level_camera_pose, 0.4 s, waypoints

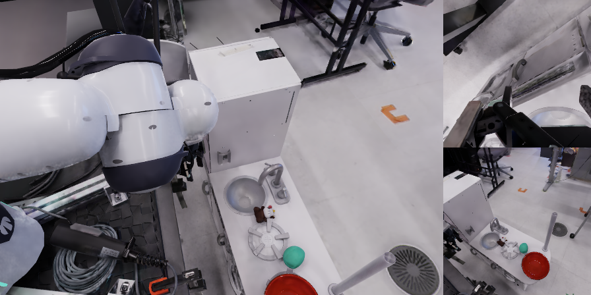R -93 884 527, 12 94 -32, 40 25 88, 76. Camera 973, 0 81 59, 100 0 0
R477721382512594468540525588076

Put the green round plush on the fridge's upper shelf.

R486715364520588457538533586077
